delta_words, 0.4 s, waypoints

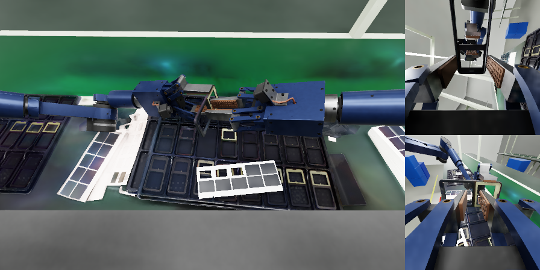R 25 291 251, -88 36 31, 33 -2 94, 21. L 14 299 282, 89 -31 -32, 29 95 -13, 48. Base. Head 0 57. Camera 545, -1 84 55, 100 1 0

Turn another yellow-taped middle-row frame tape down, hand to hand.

R right 20 away 3 tipnear 3 ccw 1 tipright 7 open 1 L left 7 down 15 away 6 tipaway 3 ccw 2 tipleft 11 close 6 B500500500 E500498
